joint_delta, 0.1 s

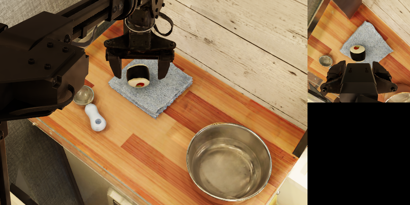R joints 17 21 8 2 63 -22, 331 101 68, -4 1 -100, 62 -78 -4, 56. Camera 22 -169 612, 42 33 -84, 62 -78 0

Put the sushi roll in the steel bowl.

R512515478489499487500
